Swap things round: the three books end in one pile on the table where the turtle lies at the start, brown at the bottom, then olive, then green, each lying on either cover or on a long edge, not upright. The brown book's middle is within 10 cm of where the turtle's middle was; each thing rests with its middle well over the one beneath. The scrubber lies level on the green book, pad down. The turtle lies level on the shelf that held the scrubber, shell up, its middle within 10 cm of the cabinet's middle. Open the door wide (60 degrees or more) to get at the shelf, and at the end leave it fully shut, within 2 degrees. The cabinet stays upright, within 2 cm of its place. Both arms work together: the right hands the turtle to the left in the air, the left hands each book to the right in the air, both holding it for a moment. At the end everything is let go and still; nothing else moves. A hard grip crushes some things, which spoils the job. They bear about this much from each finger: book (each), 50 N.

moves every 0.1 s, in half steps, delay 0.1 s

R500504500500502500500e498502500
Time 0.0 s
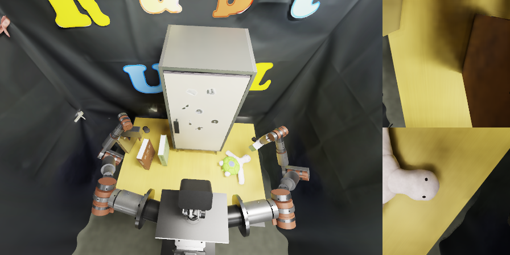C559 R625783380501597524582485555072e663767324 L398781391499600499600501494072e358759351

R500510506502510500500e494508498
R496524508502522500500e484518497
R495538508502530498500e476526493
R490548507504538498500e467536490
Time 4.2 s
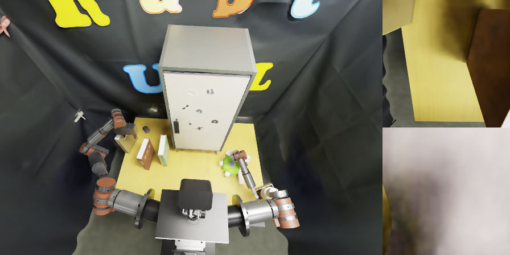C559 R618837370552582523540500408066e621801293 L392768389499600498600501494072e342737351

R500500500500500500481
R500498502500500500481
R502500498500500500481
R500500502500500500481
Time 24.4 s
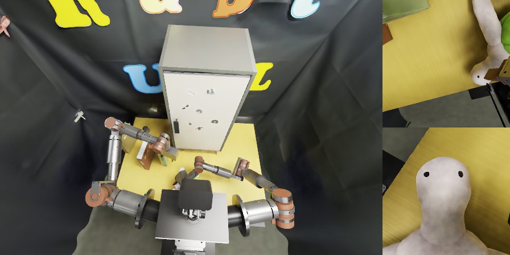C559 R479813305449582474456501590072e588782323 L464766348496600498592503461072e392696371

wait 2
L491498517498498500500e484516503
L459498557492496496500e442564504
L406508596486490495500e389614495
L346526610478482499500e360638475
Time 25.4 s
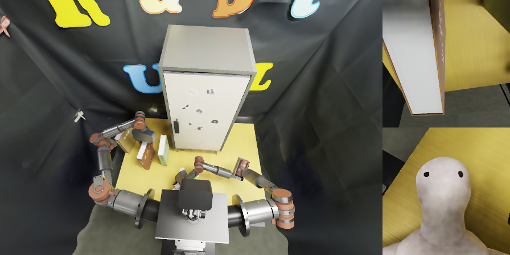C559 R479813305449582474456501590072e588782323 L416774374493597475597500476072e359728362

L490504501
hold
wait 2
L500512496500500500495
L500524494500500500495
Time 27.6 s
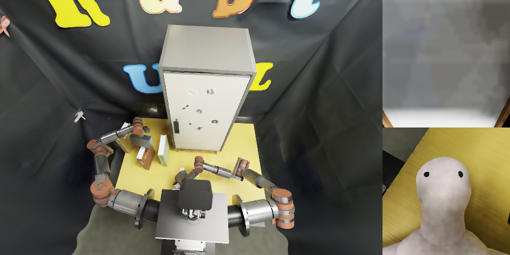C559 R479813305449582474456501590072e588782323 L415788371494597474598500478042e353737356

L500500500500500500491
L500500500500500500491
L500500500500500500495
L500500500500500500495
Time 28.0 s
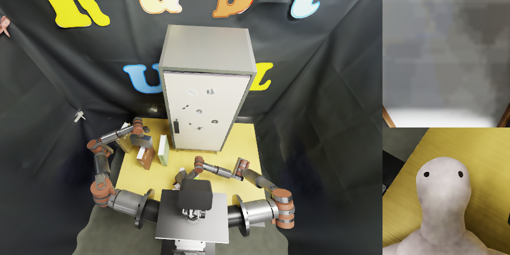C559 R479813305449582474456501590072e588782323 L415788371494597475598500478040e353737356

L500488500500500500495
L500476500500500500506
L500472500
L500472500
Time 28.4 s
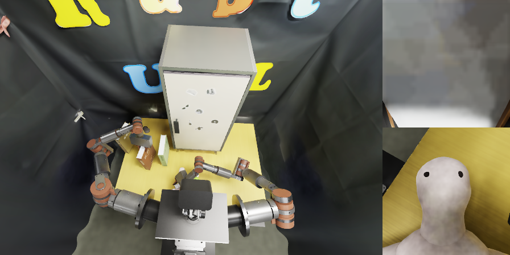C559 R479813305449582474456501590072e588782323 L415784370495597474598499478039e353735357

L502470502
L502474502
L500486500
hold
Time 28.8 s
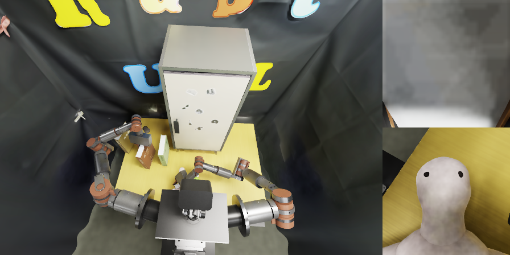C559 R479813305449582474456501590072e588782323 L415780370495597475598499478039e353733358

hold
hold
R498496496498500502500e502504496
R495482482488500507500e503512486
R492460466475500512500e502522472
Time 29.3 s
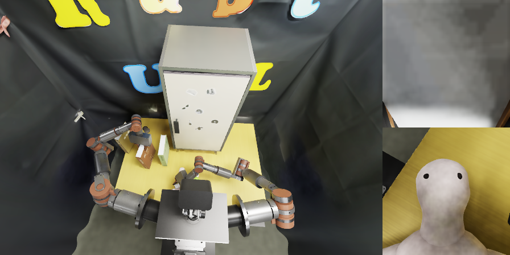C559 R478811304447580471456503590072e588783320 L415780370495597475598499478039e353733358

R489440457463502518500e503532456
R489420457455504525500e506542441
R496402464446506531500e507546425
R507390482444510537500e511548415
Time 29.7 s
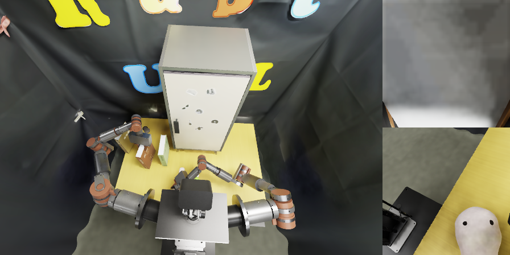C559 R476793295433555449455525586072e588790309 L415780370495597475598499478039e353733358

R524382505442514542500e512546405
R544386531443516546500e514542399
R565400554447522549500e515538393
R593414572449528551500e517532383
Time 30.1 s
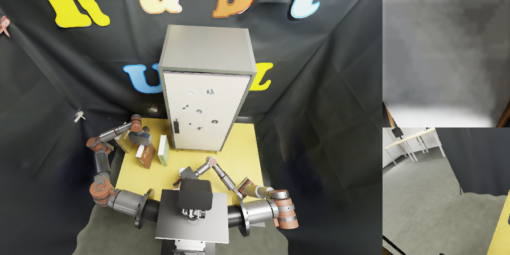C559 R483770299418511444453541578072e590798292 L415779370495597475598499478039e353733358

R617434583455534549500e517524381
R635460582463538542500e519516383
R651482575468542538500e521508385
R658494556476542536500e521500388
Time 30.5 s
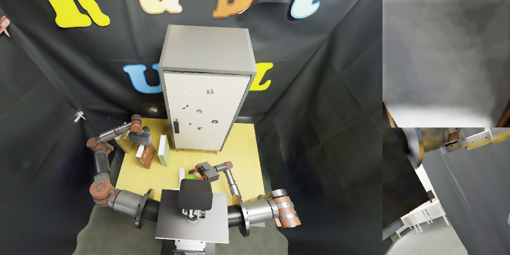C559 R514756319411461475457549576072e595803265 L415779370495597475598499478039e353733358

R659506536482542529500e520494395
R650512523487540521500e520488405
R639512506491536515500e519486413
R620510495495532510500e517484425
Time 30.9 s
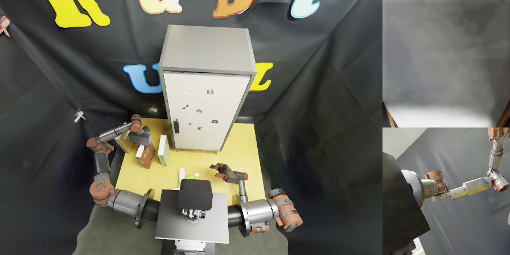C559 R543757324416445503470549582072e598801247 L415779370495597475598499478039e353733358

R593506488496526506500e514484439
R565506488498518502500e509486455
R538504492498510502500e505492476
R512502497e501496490
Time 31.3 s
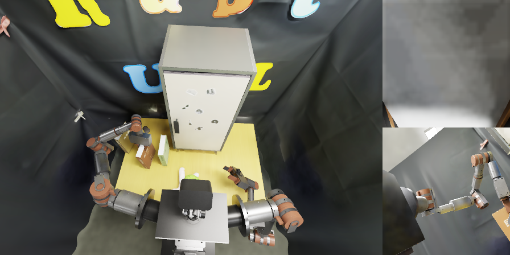C559 R561758322421442518482550585072e601799235 L415779370495597475598499478039e353733358

hold
hold
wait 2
L507500480494504498500e502508500
L522498427475512491500e506526496
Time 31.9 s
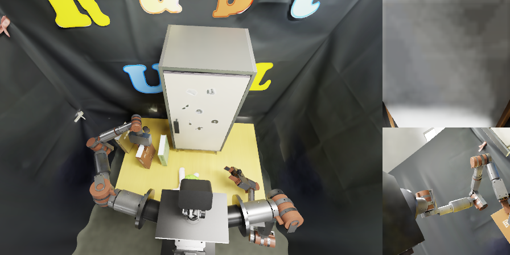C559 R562758322421442519483550585072e601798234 L416779369495596473597499477039e354735357

L530490370457522483500e507548490
L524474340449530477500e509564483
L511462345449532477500e511566481
L498462374457528481500e509556481
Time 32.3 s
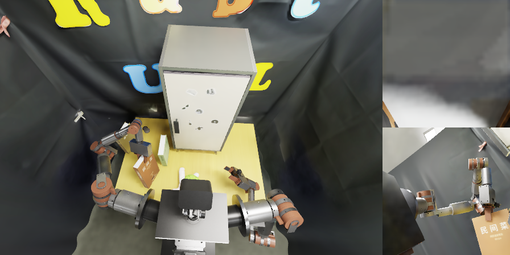C559 R562758322421442519483550585072e601798234 L420775342499583445591477465039e355743356

L493474424473518488500e505536486
L496492474492506496500e502514494
hold
hold
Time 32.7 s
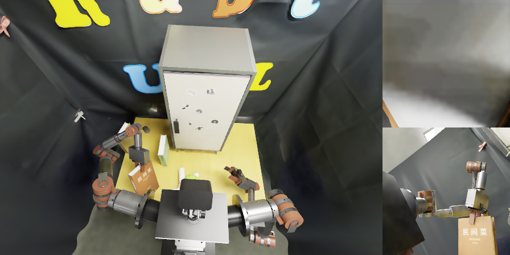C559 R562758322421442519483550585072e601798234 L419770328498573432585465460039e356750353

hold
hold
L527494508504500492500e515498509
L594480530516504473500e552488535
L678450553533510448500e602468562
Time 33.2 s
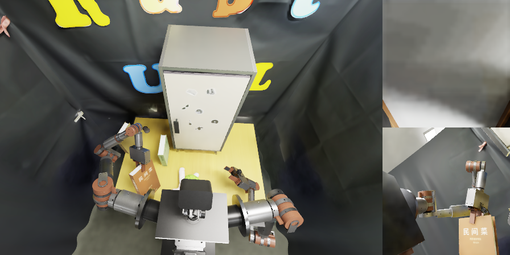C559 R562758322421442519483550585072e601798234 L428769331504577436581460457039e364747357

L738410558544516431500e639446572
L763368540551522423500e660424568
L761336508551528421500e663408550
L733328474548532427500e654404529
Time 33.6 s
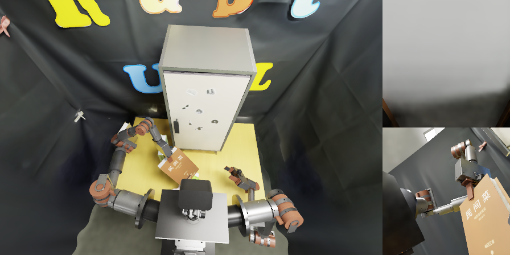C559 R562758322421442519483550585072e601798234 L483743339544581461542443429039e391735369

L670354458541526445500e621416511
L602402460524518466500e578444501
L537462482509506487500e528478498
L506494496
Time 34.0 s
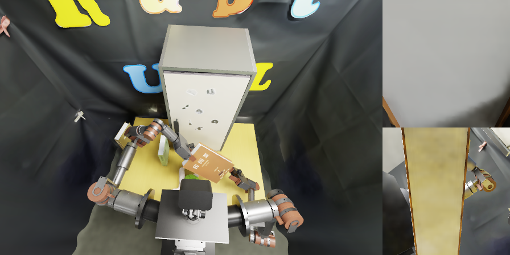C559 R562758322421442519483550585072e601798234 L507722333561573469517450415039e411722372

hold
hold
hold
R494490496500500500495
R490478495502500498495
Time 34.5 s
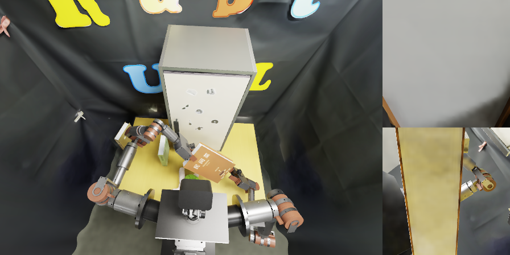C559 R562757322421442518483550585070e601798234 L508721333561573470517451415039e411722372

R490478495502500498491
R486482499500502500491
R480484503500500500494e506498494
R478484505e512500497
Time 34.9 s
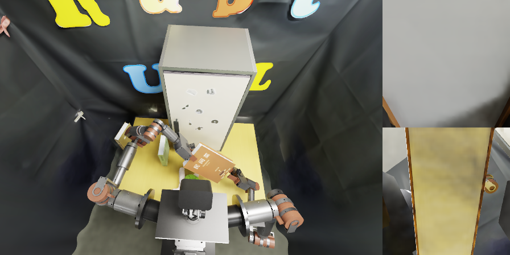C559 R559753322421442519484550585060e600798233 L508721333561573470517451415039e411722372

R476484503
R478484503
R478484503
R482486503e508500498
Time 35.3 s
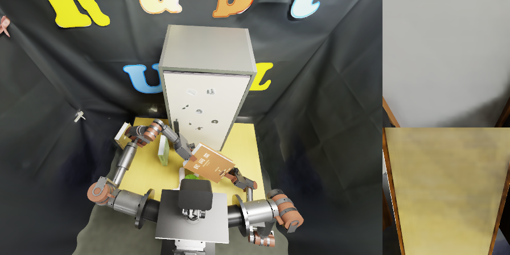C559 R554750322420443518484550585059e600798234 L508721333561573470517451415039e411722372

R492492502500500502495e514500497
R498500498500500500495
R500500500500500500491
R500500500500500500491
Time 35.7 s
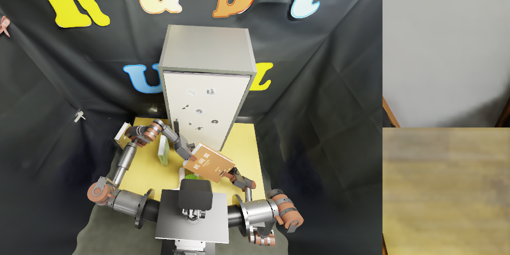C559 R553748323421442518483550585051e600798234 L508721333561573470517451415039e411722372

R500500500500500500491
R500500500500500500491
R498500500500500500491
R500500500500500500491
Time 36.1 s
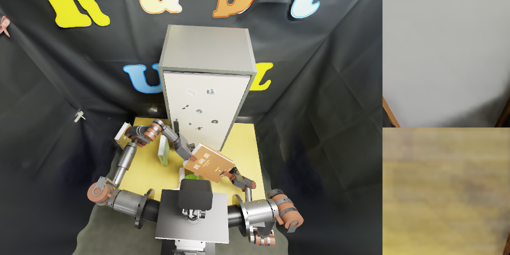C559 R553749323421442519484550585041e600798234 L508721332561573470516451415039e411722372

R500500500500500500491
R500500500500500500495
R500500500500500500495
R500500500500500500495
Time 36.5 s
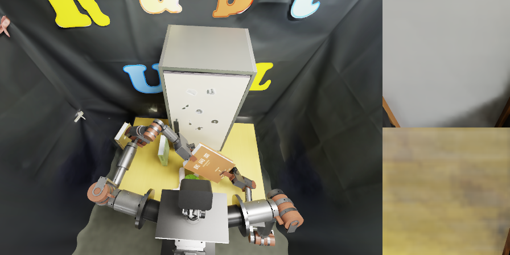C559 R553749323421442519484550585041e600798234 L508721332561573470516451415039e411722372

R500500500500500500506
hold
hold
L500500500500500500518
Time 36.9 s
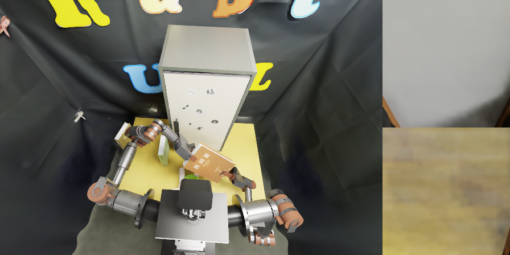C559 R553749323421442519484550585041e600798234 L508721332561573470516451415039e411722372

L500500500500500500518
L500500500500502500505
hold
hold
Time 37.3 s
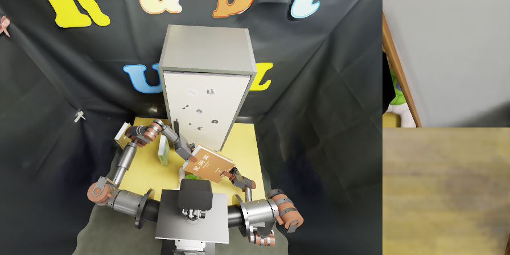C559 R553749323421442519484550585040e600798234 L508721332561573469516451415057e411722372

hold
L492492504500500500515
L484484507500500500515
R500500500500500500506 L485480509
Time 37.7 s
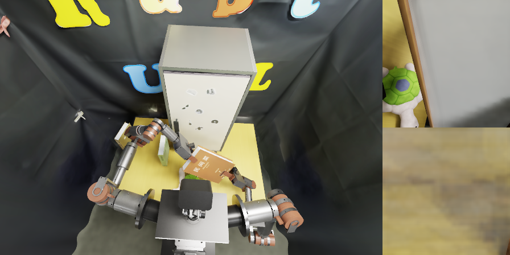C559 R553749323421442519484550585039e600798234 L507719333562573469516450415072e410721372

L485480509
L483478509
L483478509
L483478509
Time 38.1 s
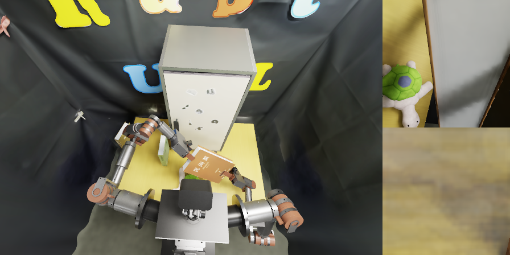C559 R553749323421442519484550585039e600798234 L503715335562573469516450415072e408718372

L485480509
L492490504
hold
hold
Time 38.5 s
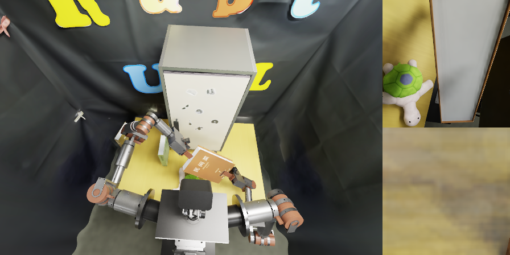C559 R553749323421442519484550585039e602798233 L501712336562572469516450415072e407716373

hold
R516536507486500495500e521498489
R565626522453498481500e576490461
R638720524416500467500e640474437
R709754505399506460500e678450427
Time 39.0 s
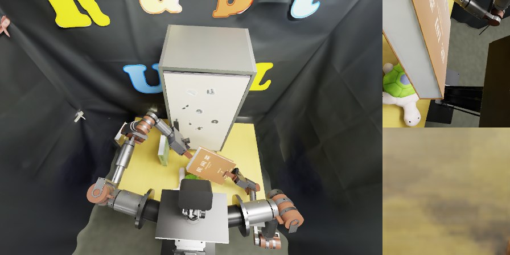C559 R563767326416456531488571570039e612796229 L501712336562572469516450415072e407716373

R749724483401512462500e685430439
R735656476422516469500e658426458
R659584482453512479500e599446480
R564528492481504491500e540478496
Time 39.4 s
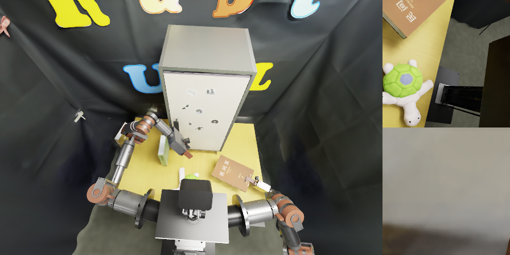C559 R613809324415508552515598509039e644784217 L501712336562572469516450415072e407716373

R510504497
hold
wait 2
R516524529488502499500e525502522
R547568581466508496500e572500564
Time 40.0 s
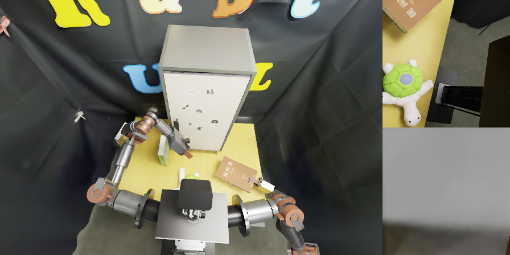C559 R615811324416510553515599506039e650782218 L501712336562572469516450415072e407716373

R552572589466510494500e579496571
R527534542486504497500e538496536
R504506508
hold
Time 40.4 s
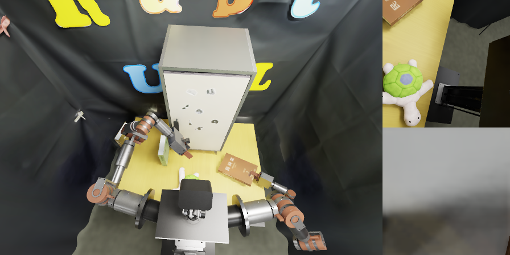C559 R622821337419521554518598488039e660781228 L501712336562572469516450415072e406717373

hold
hold
L464516536502494500500e470528500
L380560608506480504500e401586494
L314598644508468507500e354622477
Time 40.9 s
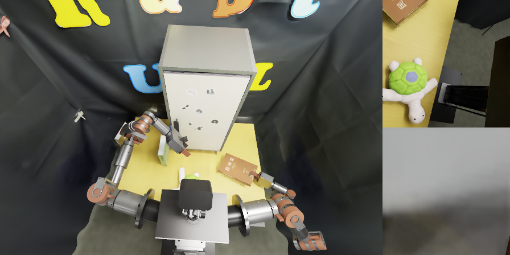C559 R622821337418521554518598488039e660781228 L489718347562574475522453414072e399723372

L340586604506472508500e380598469
L426540543500486504500e445544481
L486508507
hold
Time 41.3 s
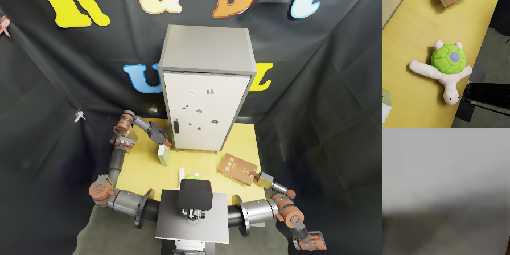C559 R622821337418521554518598488039e660781228 L468729360562578485535457417072e381737368

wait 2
L488512527500494504500e488502497
L448544593501478514500e455506487
L382586664502458528500e414508473
L302624698499444542500e385508457
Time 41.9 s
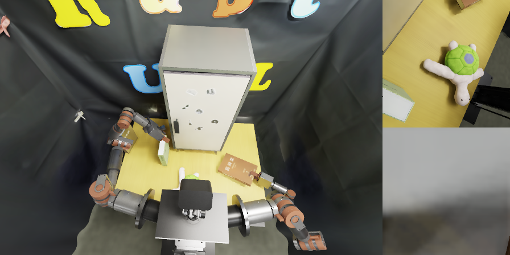C559 R622821337418521554518598488039e660781228 L460736375557582493547461421072e375737366

L225648687493440555500e372506444
L327586595494464532500e428502464
L303580558492466535500e429498458
L211602552487458551500e408494440
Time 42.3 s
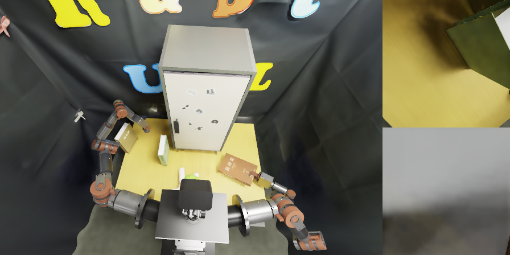C559 R622821337418521554518598488039e660781228 L410762408525597507582482446072e353738356

L218584515483460547500e416490441
L319546493486474529500e450492461
L431516492495490510500e481496485
L488502499
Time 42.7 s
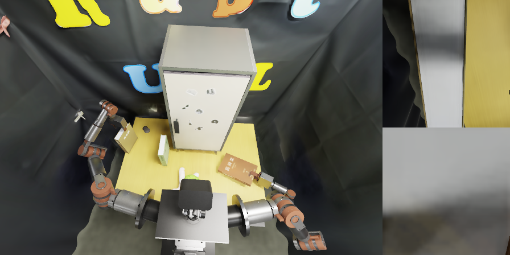C559 R622821337418521554518598488039e660781228 L368774409500600500594500466072e341737348

hold
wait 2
R500508500 L502512500500500500495
R498516502 L502524500500500500495
R498518502 L500528500498500500491
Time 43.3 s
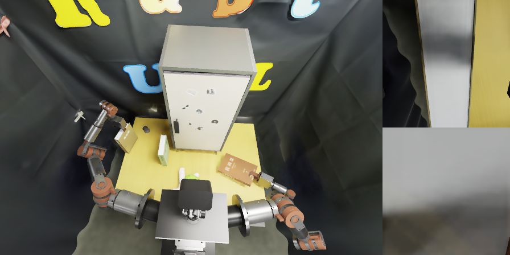C559 R622822337418521554518598488039e660782228 L368775409500600500594500465069e340738347

R498518502 L500528500498498500491
R498518502 L500528500500498500495
R498518502 L500528500
R498518500 L500528498
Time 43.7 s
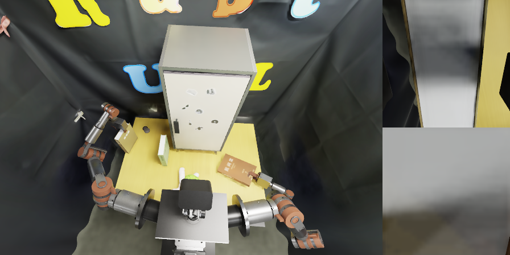C559 R622827337418521554518598488039e659783230 L369782410500600500594500466060e340740346

R496518502 L500528498
R496518502 L500528500
R498516502 L500526500
R498508500500500500533 L500514500500500500495
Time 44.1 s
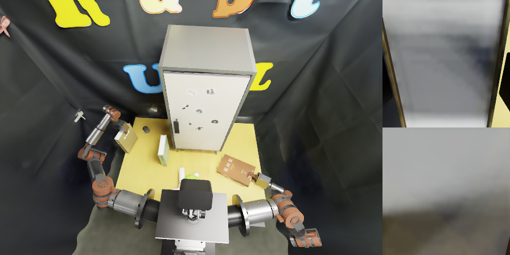C559 R621831337418521554518598488039e658785231 L369788410500600500594500466060e339742344

R500502500500500500533 L500504500500500500495
R500502500500500500515 L500500500500500500491
L500500500500500500491
L500500500500500500491
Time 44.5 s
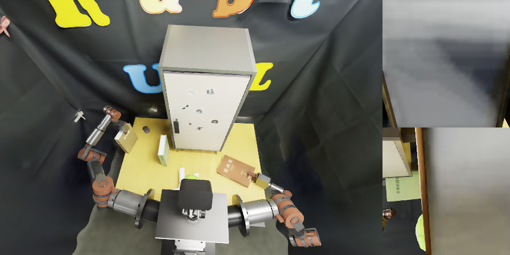C559 R621831338418521554517598488072e657785232 L369788410500600500594500466051e339743344

L500500500500500500491
L500500500500500500491
L500500500500500500491
L500500500500500500491
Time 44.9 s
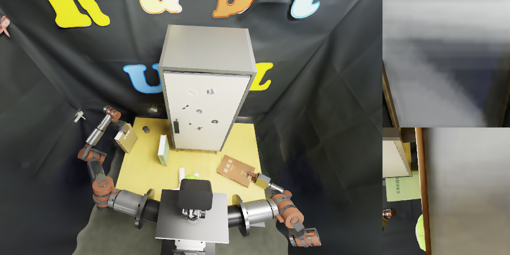C559 R621831338418521554517598488072e657785232 L368788410500600500594500466039e339743344

L500500500500500500491
L502500500500500500495
L500500500500500500495
R502504500493500490500 L500500500500500500495
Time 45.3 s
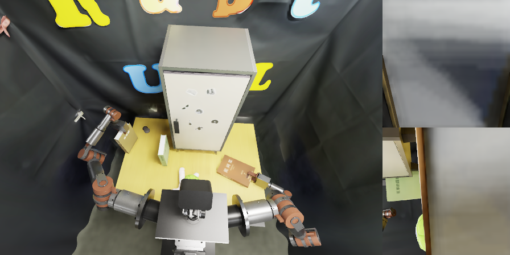C559 R621831338418521554517598488072e658785231 L368788410500600500594500466038e339743344

R504510498487500481500 L500500500500500500506
R504512494487500479500
R504514494487500479500
R504514494485498479500
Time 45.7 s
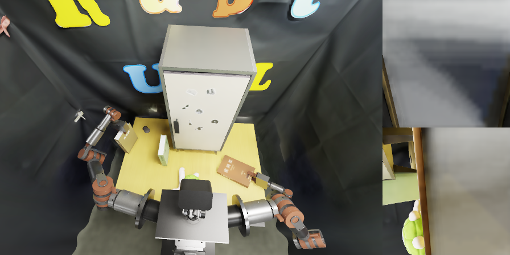C559 R622834337423538552531592478072e662780229 L368788410500600500594500466038e339743344

R506512494487498479500
R513504489493500488500
R521500485
R523500485
